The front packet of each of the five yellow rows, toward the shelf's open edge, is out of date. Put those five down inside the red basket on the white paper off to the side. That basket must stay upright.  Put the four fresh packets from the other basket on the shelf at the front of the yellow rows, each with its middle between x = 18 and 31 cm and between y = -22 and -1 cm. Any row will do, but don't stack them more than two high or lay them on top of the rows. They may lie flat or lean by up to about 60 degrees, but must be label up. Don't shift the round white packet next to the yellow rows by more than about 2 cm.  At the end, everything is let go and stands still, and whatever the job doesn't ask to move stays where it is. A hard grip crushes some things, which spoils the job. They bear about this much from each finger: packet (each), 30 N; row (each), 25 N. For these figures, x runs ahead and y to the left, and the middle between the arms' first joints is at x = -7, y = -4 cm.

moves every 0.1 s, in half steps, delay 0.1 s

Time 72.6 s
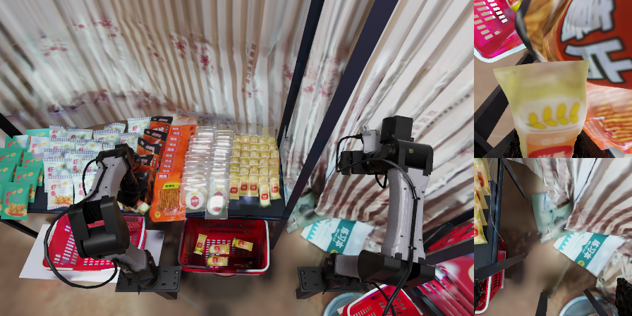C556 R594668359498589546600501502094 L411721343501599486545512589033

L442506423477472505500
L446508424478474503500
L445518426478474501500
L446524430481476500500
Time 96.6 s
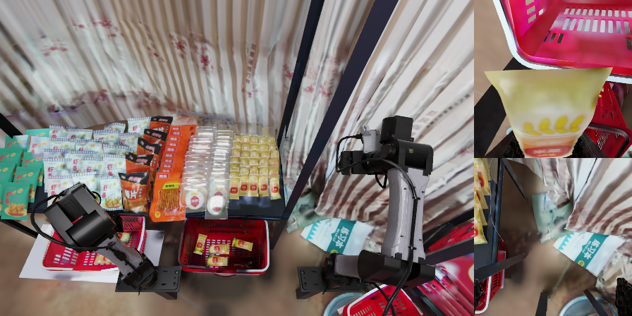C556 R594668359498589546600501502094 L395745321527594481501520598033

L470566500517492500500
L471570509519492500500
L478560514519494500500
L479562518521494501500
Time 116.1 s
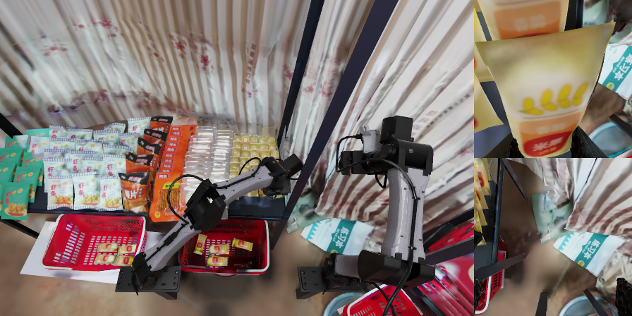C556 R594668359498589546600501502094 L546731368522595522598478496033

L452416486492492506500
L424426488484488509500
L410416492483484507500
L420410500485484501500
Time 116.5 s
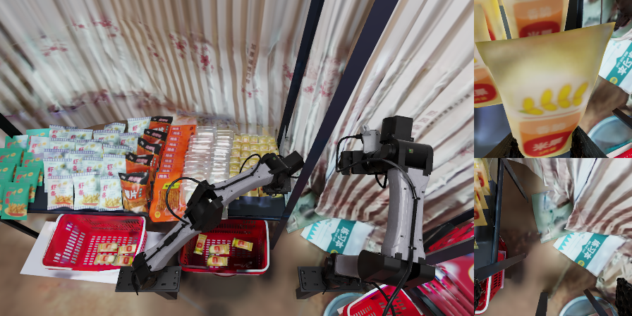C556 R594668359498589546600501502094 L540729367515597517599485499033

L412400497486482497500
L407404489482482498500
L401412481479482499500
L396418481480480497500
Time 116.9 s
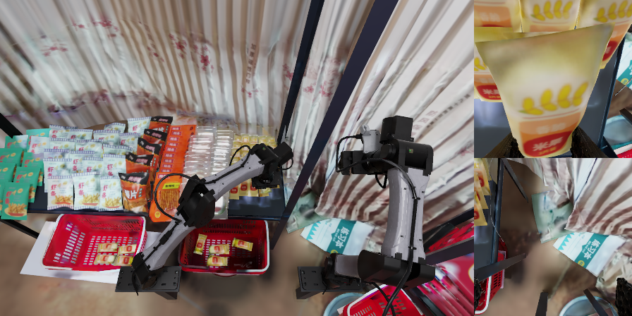C556 R594668359498589546600501502094 L528723370512599512599487507033

L391426479479480499500
L394426476480480497500
L400426476482480496500
L398430471480480495500
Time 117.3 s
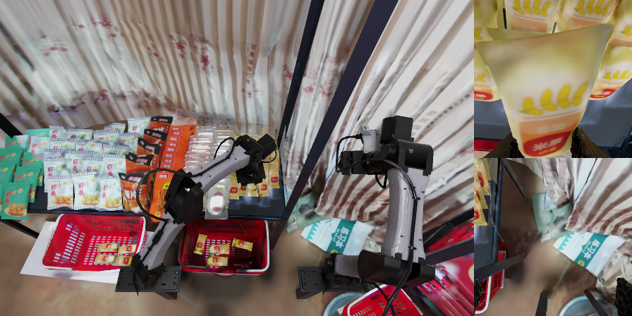C556 R594668359498589546600501502094 L513721370508600505598491517033

L399432467482480496500
L400434465483480494500
L399436463483480494500
L403438462484480492500
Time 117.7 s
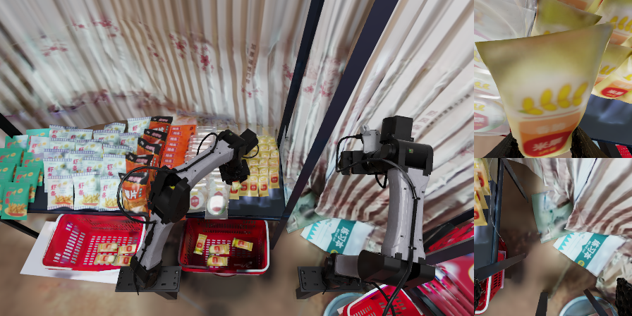C556 R594668359498589546600501502094 L498719369507600498596494528033

L404440460486478493500
L403442456486478493500
L406444453486478493500
L407444451488478492500
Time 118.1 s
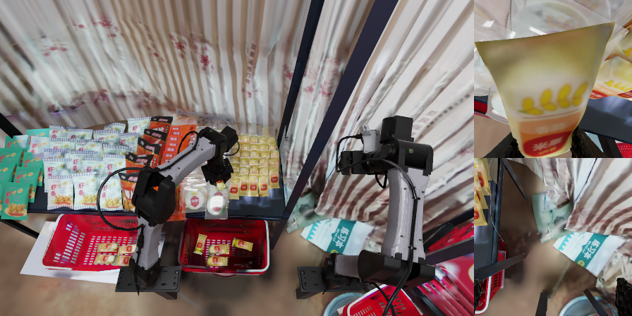C556 R594668359498589546600501502094 L483717367508599493592496539033

L408448449488476492500
L411450446488476492500
L413452447490476492500
L414454443490474492500
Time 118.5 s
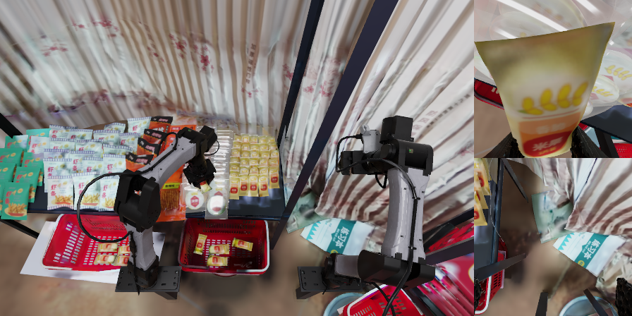C556 R594668359498589546600501502094 L469716363509599490586497551033

L417456442490474492500
L419460440490472492500
L420462438492472493500
L421466435491472495500
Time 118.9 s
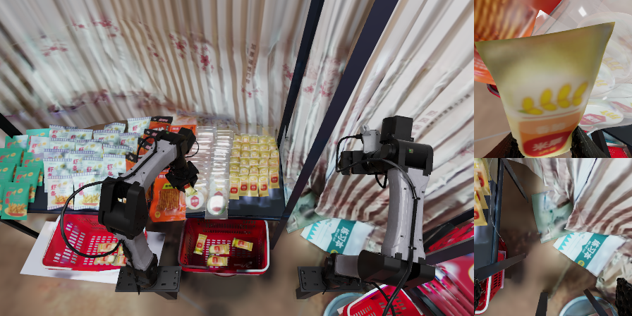C556 R594668359498589546600501502094 L455716358511599488578499563033

L424466433491470495500
L424468433491468495500
L426472432491468495500
L427476430491466497500
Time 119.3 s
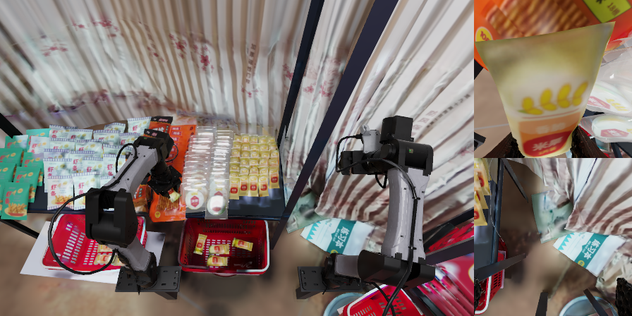C556 R594668359498589546600501502094 L441716353513598488566501576033

L429478429491466497500
L435478431490468499500
L433484430488468498500
L433488430485468499500
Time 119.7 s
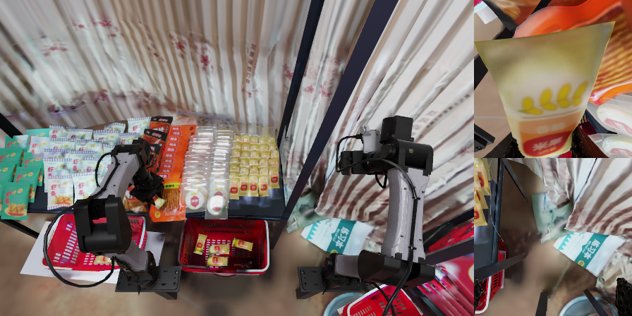C556 R594668359498589546600501502094 L428718347516598487550503586033

L439488430485470499500
L442492429485470499500
L440494428483470500500
L445494432485472501500
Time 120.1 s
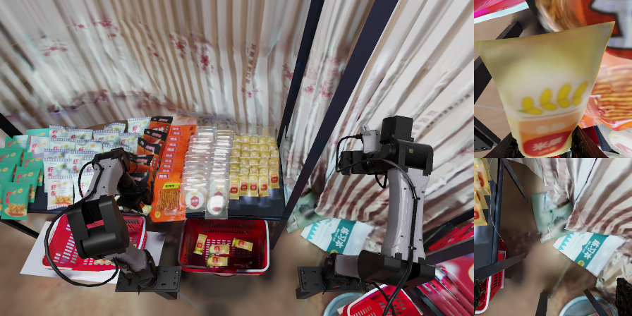C556 R594668359498589546600501502094 L417722340520597484534508594033

L444500436485474501500
L446508437484476499500
L448512442484476497500
L447524450489480496500
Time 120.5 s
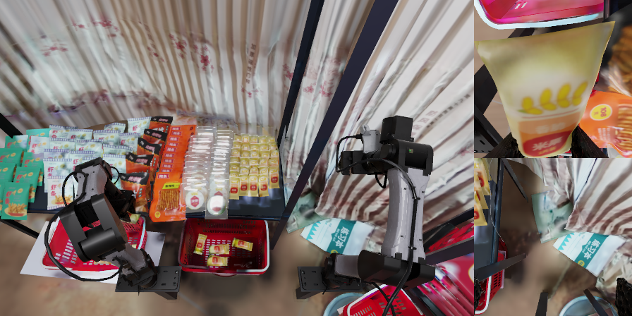C556 R594668359498589546600501502094 L407725332523596481519514597033

L447532458492482497500
L444536461493482495500
L442542467497484497500
L442546472501486498500
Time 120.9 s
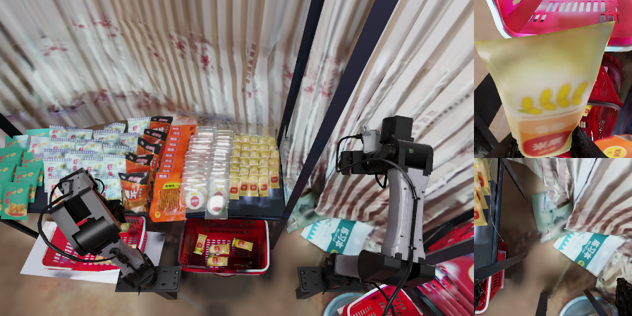C556 R594668359498589546600501502094 L398733327528594481508518598033

L446546473503488499500
L446548479505490498500
L447552482507492498500
L448552484507494498500
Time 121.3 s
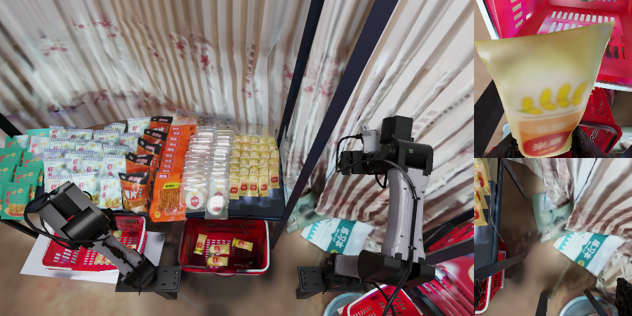C556 R594668359498589546600501502094 L389744323531594484501516599033

L448554491510494501500
L449556495512494502500
L447554501514494503500
L447556505516494503500
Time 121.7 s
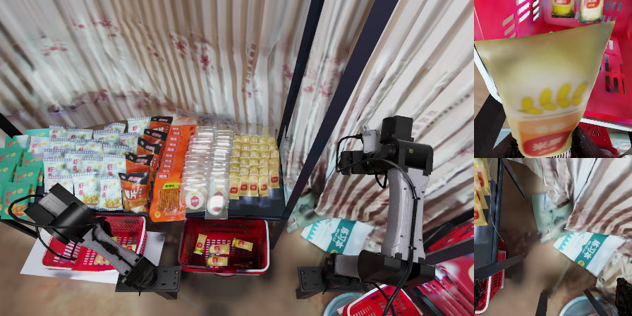C556 R594668359498589546600501502094 L382756321532594489498513599033

L444556510519496507500
L440554515520496509500
L436554520522496510500
L436556525524494510500
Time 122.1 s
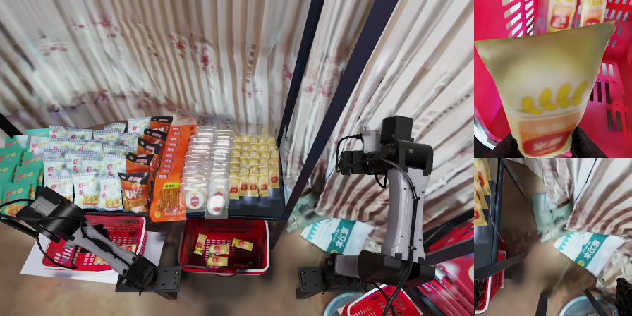C556 R594668359498589546600501502093 L376769320531595493496508600033

L438556525525494508500
L440558526526496509500
L440558526526496511500
L440558526526496511500
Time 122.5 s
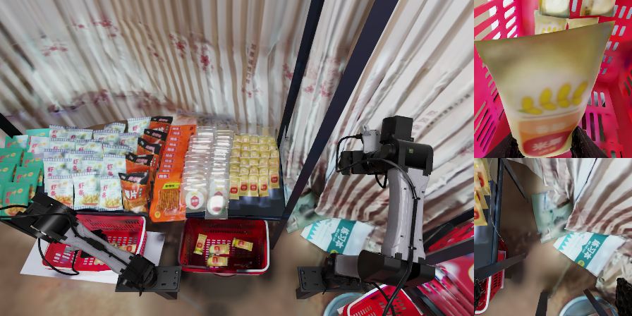C556 R594668359498589546600501502093 L370782320528596501495501600033

L444560527526496511500
L445564530526496511500
L452554528524496510500
L462552529520498509500
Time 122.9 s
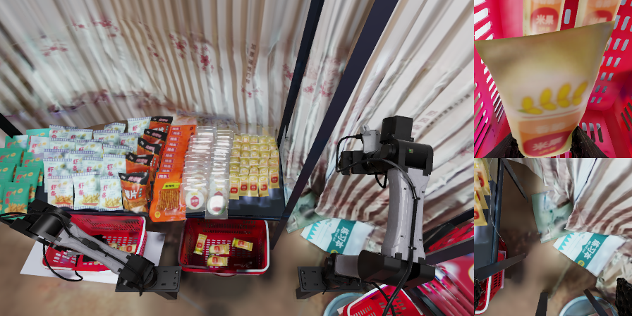C556 R594668359498589546600501502093 L365796321524597508494493600033

L469542529516498508500
L473536529514498507500
L480528527513496505500
L484520528511496504500
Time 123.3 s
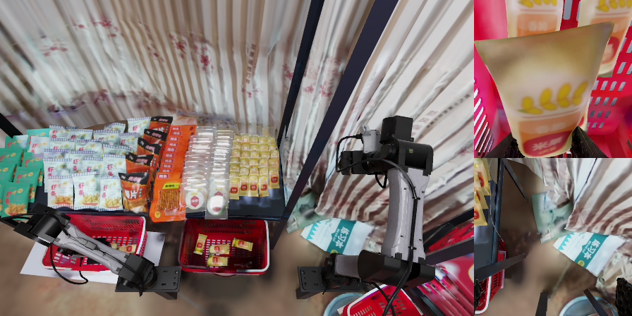C556 R594668359498589546600501502093 L365805322521597511495490599033

L484514528510498501500
L484508528510496501500
L485504526508496501500
L489502526509496499500
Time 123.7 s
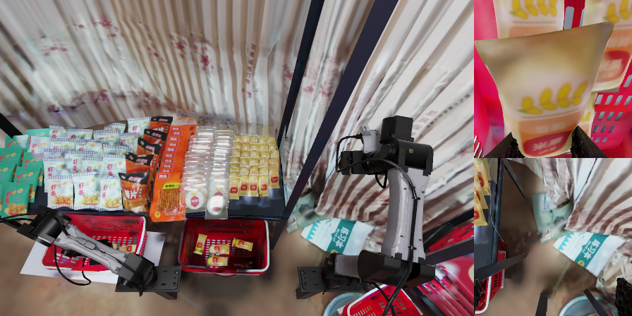C556 R594668359498589546600501502093 L364809323520597512495489599033

L490502524509496499500
L492502525507496498500
L490496524508496496520
L490492524508496496520
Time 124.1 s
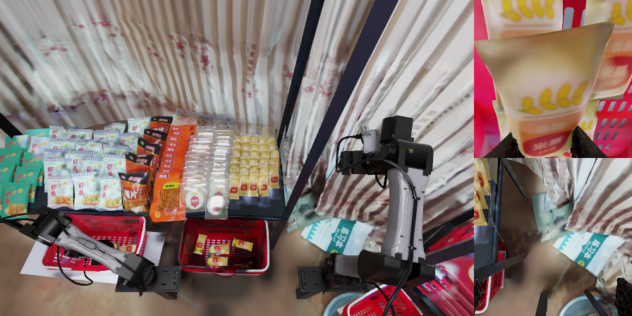C556 R594668359498589546600501502093 L365812323520597512496488599040

L488488521507494498512
L491486520508494496500
L492486518508494496500
L493486519506494496500
